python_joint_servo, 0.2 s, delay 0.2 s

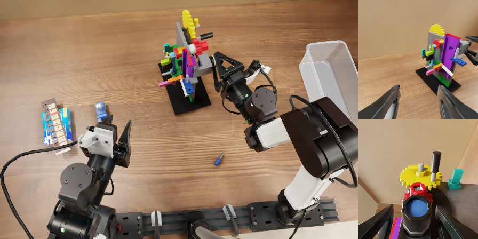R joints 18 104 26 84 -9 89, 402 -87 193, 89 45 10, 10 4 -99, 49. L joints -19 9 18 -18 0 0, 217 172 246, 93 -33 -14, -33 -94 0, 44. Camera -41 47 891, 37 -2 -93, -8 -100 -1
right.servo_j([0.318, 1.807, 0.452, 1.462, -0.151, 1.561])
right.gripper.move(0.049)
left.servo_j([-0.339, 0.150, 0.322, -0.306, -0.003, 0.002])
left.gripper.move(0.044)

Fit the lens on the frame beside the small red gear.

right.servo_j([0.318, 1.807, 0.453, 1.460, -0.151, 1.556])
right.gripper.move(0.009)
